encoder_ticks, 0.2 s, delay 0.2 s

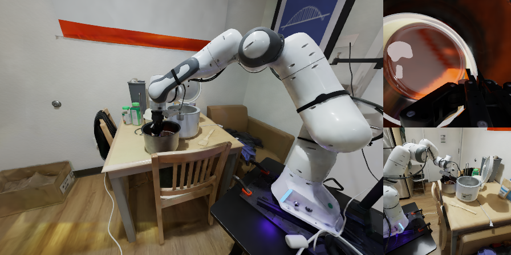R joints 14 39 10 -89 2 126 -10, 632 287 103, -9 13 -99, -49 86 16, 6. Camera 16 574 481, 67 -61 -42, -65 -76 5
2202,2497,2164,1031,2071,3485,1930,6

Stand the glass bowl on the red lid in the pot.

2211,2506,2155,1037,2061,3500,1933,24
